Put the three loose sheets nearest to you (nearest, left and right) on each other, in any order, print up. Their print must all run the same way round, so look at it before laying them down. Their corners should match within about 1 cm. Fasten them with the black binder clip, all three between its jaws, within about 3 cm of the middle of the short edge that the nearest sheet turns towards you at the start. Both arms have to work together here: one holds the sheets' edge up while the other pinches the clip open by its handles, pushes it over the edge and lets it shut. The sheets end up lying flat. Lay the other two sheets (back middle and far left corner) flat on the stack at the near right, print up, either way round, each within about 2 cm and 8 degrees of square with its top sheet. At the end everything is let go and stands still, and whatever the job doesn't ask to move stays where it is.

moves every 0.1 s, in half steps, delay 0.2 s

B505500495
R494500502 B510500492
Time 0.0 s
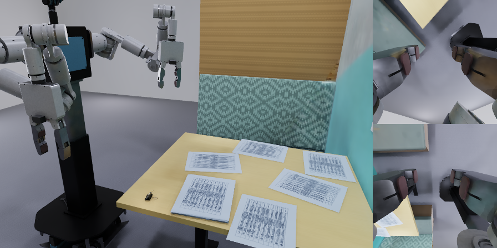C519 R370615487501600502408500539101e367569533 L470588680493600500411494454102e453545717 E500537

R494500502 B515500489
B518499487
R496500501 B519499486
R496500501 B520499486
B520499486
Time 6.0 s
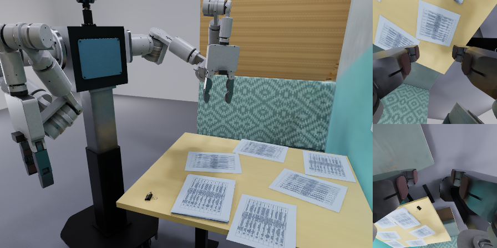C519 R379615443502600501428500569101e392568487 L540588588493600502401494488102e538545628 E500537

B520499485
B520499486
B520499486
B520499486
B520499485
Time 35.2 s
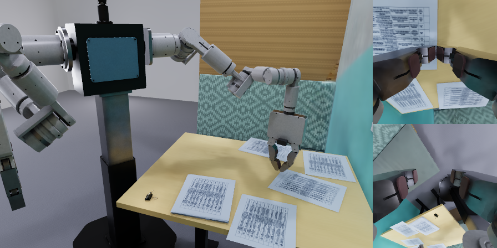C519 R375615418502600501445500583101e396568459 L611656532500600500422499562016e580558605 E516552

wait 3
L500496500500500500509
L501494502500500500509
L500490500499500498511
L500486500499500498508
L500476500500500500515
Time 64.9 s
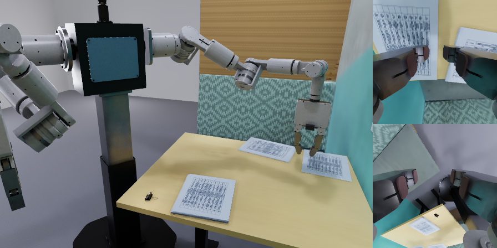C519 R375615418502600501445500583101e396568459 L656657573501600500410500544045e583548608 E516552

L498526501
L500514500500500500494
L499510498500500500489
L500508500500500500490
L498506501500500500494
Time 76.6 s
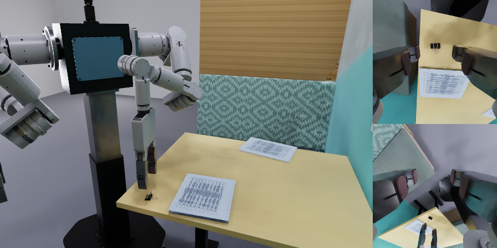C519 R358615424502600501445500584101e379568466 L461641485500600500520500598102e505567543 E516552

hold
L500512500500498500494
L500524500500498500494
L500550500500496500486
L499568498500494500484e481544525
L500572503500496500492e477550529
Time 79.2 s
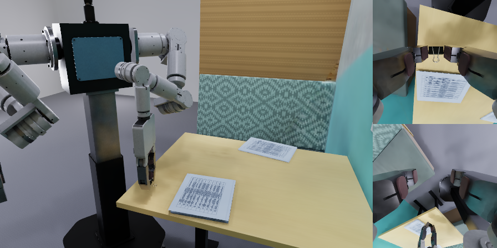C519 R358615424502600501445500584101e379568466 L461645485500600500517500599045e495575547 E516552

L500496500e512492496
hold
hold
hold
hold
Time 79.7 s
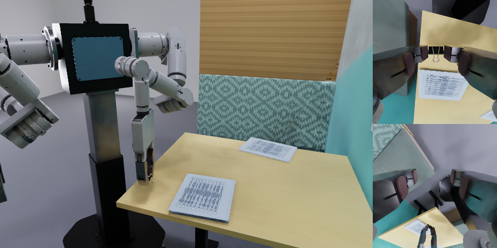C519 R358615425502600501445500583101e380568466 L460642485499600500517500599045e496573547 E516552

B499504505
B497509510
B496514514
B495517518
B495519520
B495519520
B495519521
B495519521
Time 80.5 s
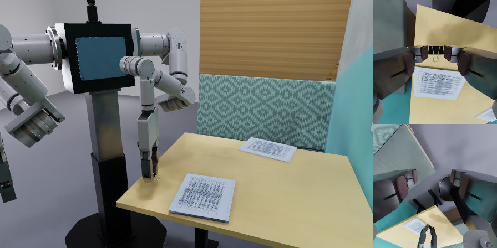C519 R366615428502600501442500581101e386568470 L466642492499600500513500599045e499573553 E516552

B496519521
B496519521
B496519521
B495519521
B495519521
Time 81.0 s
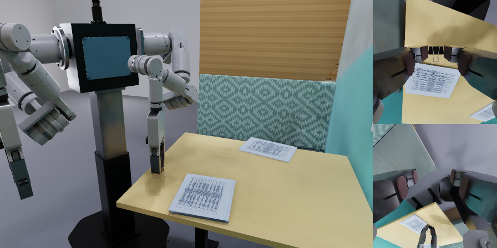C519 R376615431502600501438500579101e393568474 L473642500499600500509500600045e503573563 E516552

B495519521
B495519521
B496519521
B496519521
B496519521
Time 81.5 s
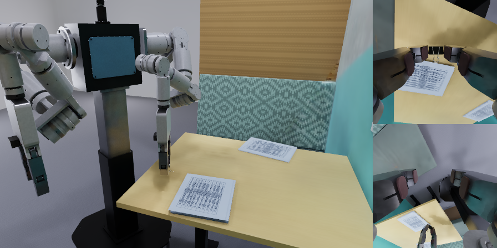C519 R384615435502600501435500576101e400568478 L478642508499600500505500600045e506573571 E516552

B495519522
B495519521
B495519522
B496519521
B496519521
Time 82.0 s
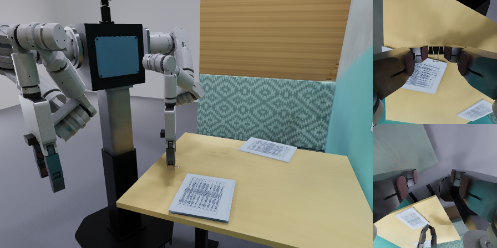C519 R393615440502600501432500573101e408568484 L484642516500600500500500600045e509573581 E516552

B496519521
B495519521
B495519522
B495519522
B496519522
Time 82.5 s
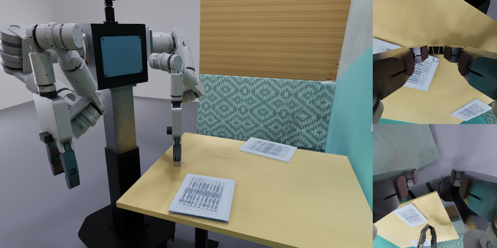C519 R403615445502600501428500570101e415568490 L491642526500600500495500600045e512573592 E516552

B496519521
B496519521
B496519521
B495519521
B495519521
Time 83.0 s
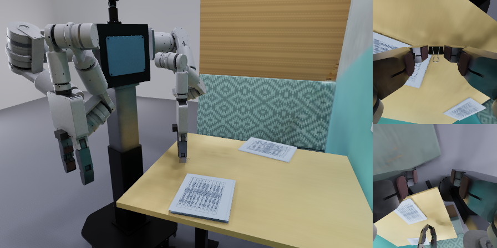C519 R412615450502600501425500567101e422568496 L496642535500600500491500600045e515573602 E516552

B495519521
B496519521
B496519521
B496519521
B496519521
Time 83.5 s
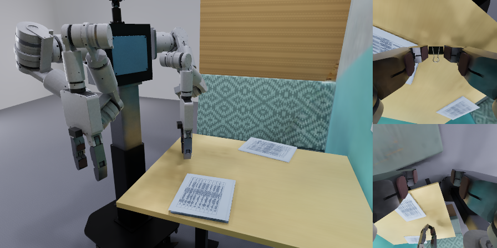C519 R421615456502600502423500563101e429568502 L501642545500600500487500599045e516573612 E516552

B496519521
B496519522
B496519521
B495519522
B495519522
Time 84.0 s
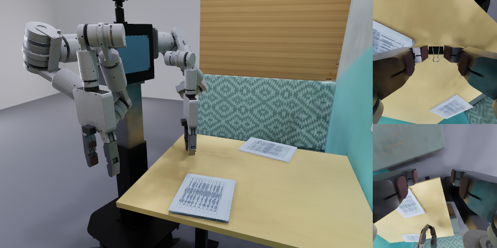C519 R429615462501600502420500560101e435568508 L505642554500600500482500598045e518573623 E516552

B495519522
B495519521
B495519521
B495519521
B494518521
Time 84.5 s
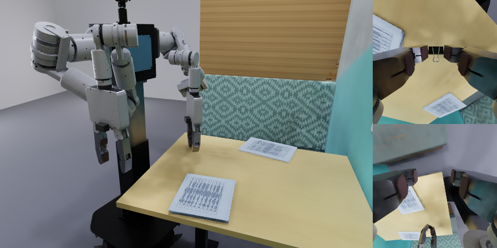C519 R437615468501600502417500556101e441568514 L509642563500600500478500598045e519573632 E516552

B494518521
B493518521
B493518521
B493519521
B494519521
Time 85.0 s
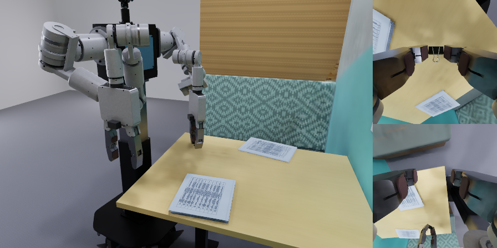C519 R445615475501600502415500553101e447568521 L513642573500600500474500597045e520573642 E516552

B494519521
B494519522
B494518522
B493518521
B493518521
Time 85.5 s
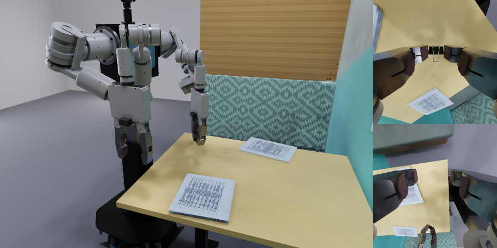C519 R453615483501600502413500548101e453568529 L516642584500600500469500595045e520573653 E516552

B493518521
B494519521
B494519521
B494519522
B494519522
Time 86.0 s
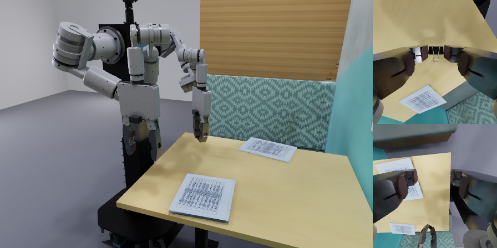C519 R460615489501600502411500545101e458568536 L518642593500600500465500594045e519573663 E516552

B493519522
B493519521
B493518521
B494518521
B494518521
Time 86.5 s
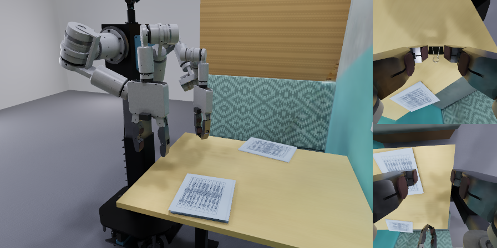C519 R467615498501600502409500540101e463568544 L521642604500600500461500592045e518573674 E516552

B495514516
B497509511
B498505507
hold
hold
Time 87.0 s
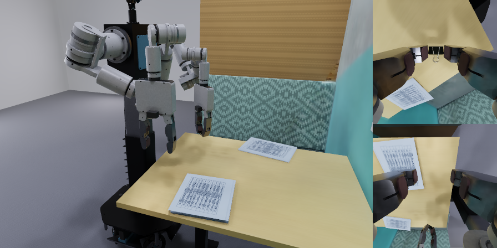C519 R472615503501600502407500538101e466568549 L522642611500600500458500591045e517573680 E516552

hold
hold
E446500
E446500
E478500
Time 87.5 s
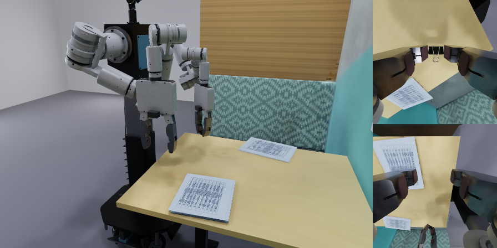C519 R472615503501600502407500538101e466568549 L522642611500600500458500591045e517573681 E513552

hold
hold
R500504484492504502500 L503500495500492500500
R502506467484506502500 L505500488498486499500
R501508454476508502500 L512498482496478499500
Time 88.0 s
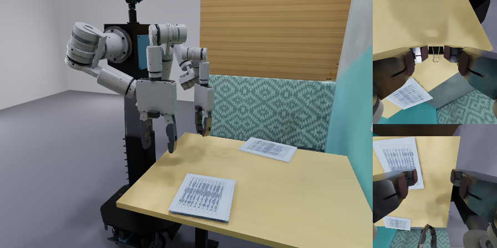C519 R472615501501600500408501539101e465570550 L523643612500600500456500590045e517573681 E506552

R503510448472510503500e469544506 L513498478494470501500e509494504
R509506423460512504500e452564506 L521498468492456502500e511494503
R511498396445514504500 L531496461490444501500
R525484397436510500500 L535496452487432505500
R539474401431504497500e399590509 L536496445484424508500e502498501
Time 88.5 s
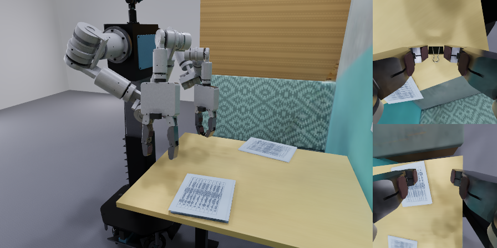C519 R475615482497594466413514547101e455581553 L528642604501600493427505568045e517572681 E506552

R563464422432494491500e389592485 L539500443484418510500e510496508
R578452433431486487500 L547500443485416512500
R600456472440476484500 L547500443484414517500
R612464503446470483500e390556464 L541500442482414519500e503502503
R616478535458464482500e398546456 L542500444483416521500e513498511
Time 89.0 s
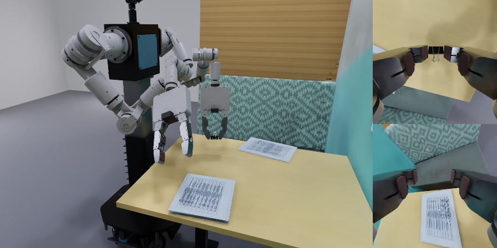C519 R498602464515553416417552518101e427601553 L540641587501597477401498487045e516573680 E506552

R613492554467460486500 L549500450485418522500
R604506575478460485500 L545500449484418527500
R596518585484460487500 L540500447480418528500e499504502
R584528596491460490500 L541502448481422530500e509502510
R575534601496460491500 L545504458485426531500
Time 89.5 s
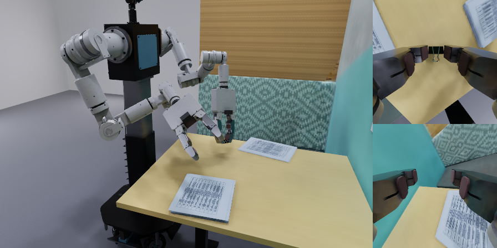C519 R527602482551527419427564476101e405610544 L551640572502592462443470424045e515574680 E506552

R562542608500462492500 L538502463487434530500
R553546610502464493500 L528498464486446526500e510498506
R544550617505464495500 L523500476491460521500e518496516
R536552617507464496500 L521502486493472514500
R524554620512466499500 L516500490494478510500
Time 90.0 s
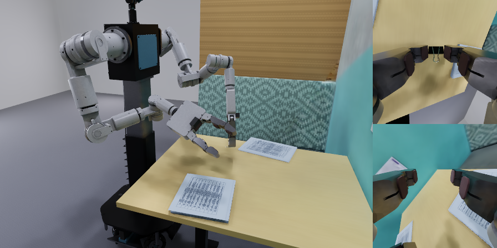C519 R543613512578524442445570455101e391611536 L560641564503588453496453412045e516573681 E506552

R515554618514468499500 L510500491496482509500e521494517
R506554620515468500500 L503502495499492504500e535488524
R496556616515468502500e451494488 L507502504
R492548607517472502500e451494496 L505500503
R486546592516478504500 Le528488520
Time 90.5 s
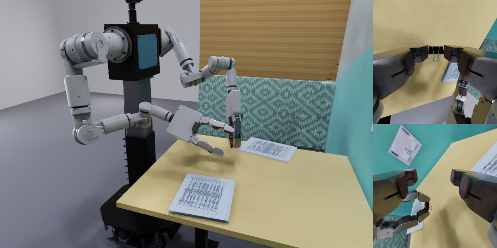C519 R546626544591529472460577451101e381610530 L562641563503587451507451413045e520572684 E506552

R487532571511484503500 Le535484526
R488524557509486502500 L506502507
R488522550509488502500e471496507
R488522549509488502500e470496514 Le533482523
R492514527505494503500 Le533482525
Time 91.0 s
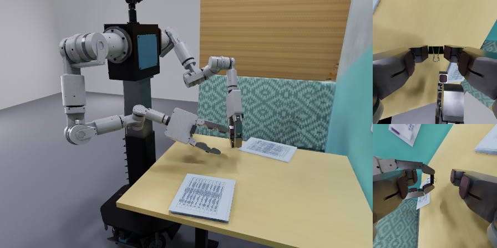C519 R543633560594533487465581453101e374609528 L563641563504587452507452413045e524570687 E506552

R497506505 L505504505
hold
hold
hold
hold
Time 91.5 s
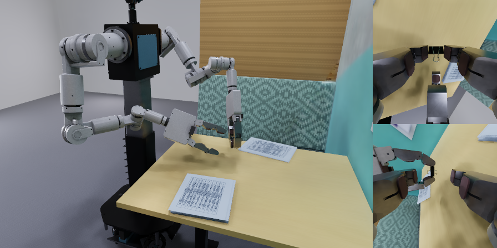C519 R542635563593535490465581453101e371609530 L561641562503587451507451413045e526569688 E506552

hold
hold
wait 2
R508502500
R516504500501500498500
R535508501501498498484
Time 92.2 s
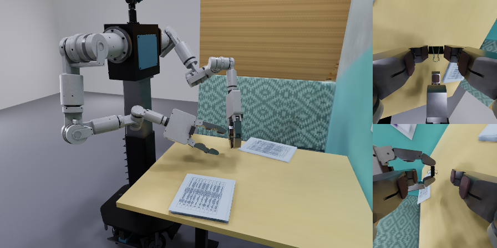C519 R543635564593534491465582454101e373609530 L562641562503587451507451413045e527568689 E506552

R551516499500498498484
R553514499500498498496e536508511
R547512498500498498489e530506511
R534508495501500498496
R524508496500500500494
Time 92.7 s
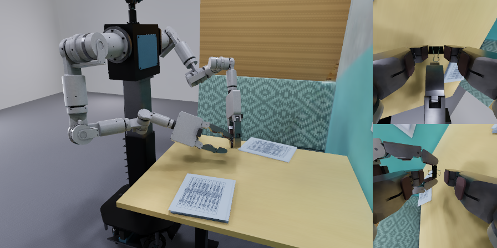C519 R554639563594533492468583454069e379610531 L562641562503587451507451413045e527568689 E506552

R512504499500500500496
R504500501500500500493
R502502500500500500496
R502500500500500500490
hold
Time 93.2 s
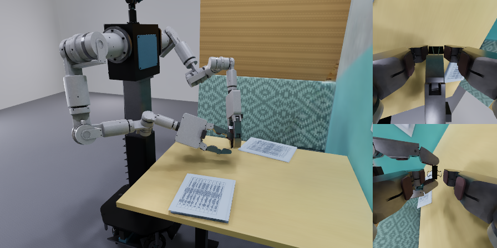C519 R557639563594533493468583454045e382611532 L562641562503587451507451413045e527568689 E506552

R500500500500500500493
R500502500500500500474
R500500498500500500483
R500500500500500500507
hold
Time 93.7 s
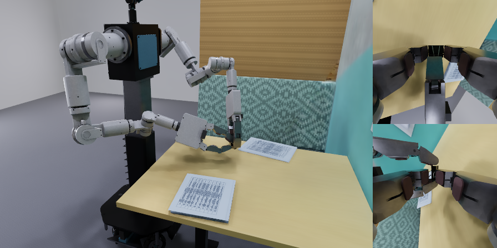C519 R557640563594533493468583454024e382611532 L561641562503587451507451413045e527568689 E506552

hold
hold
hold
hold
hold
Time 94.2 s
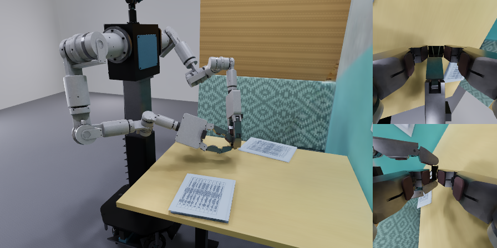C519 R557640563594533493468583454023e382611532 L562641562503587451507451413045e527568689 E506552

hold
L500500500498500500514
L500500502500500500514
L500498502500500500511e515488509
L499494502500500500507e518488514
L503484514500500500507
L502472516500500500506
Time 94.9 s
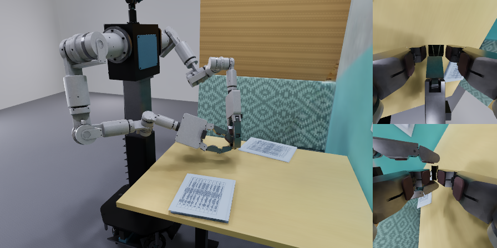C519 R557640563594533493468583454023e382611532 L561640563503587451507451413066e529567691 E506552

L501462520500500500507
L498454525500500500507
L512470524498498499500
L525490518e517500533
L538500527494498500500e518506545
